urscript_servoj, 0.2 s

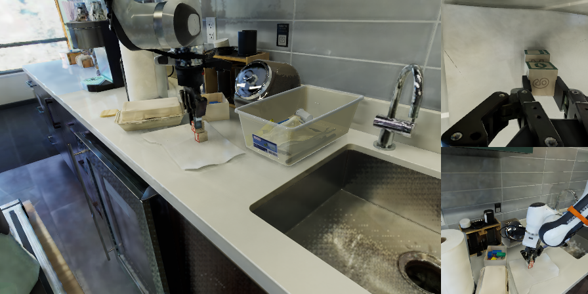R joints -9 25 25 -124 -19 145 -135, 539 165 63, 1 -1 -100, -26 -97 1, 30. Camera 77 -441 370, 60 65 -46, 72 -70 -5
servoj([-0.1502, 0.4305, 0.4379, -2.1608, -0.3399, 2.5287, -2.3599])
rq_move(169)

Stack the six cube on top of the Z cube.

servoj([-0.1447, 0.4391, 0.4255, -2.1629, -0.3643, 2.5630, -2.3525])
rq_move(255)
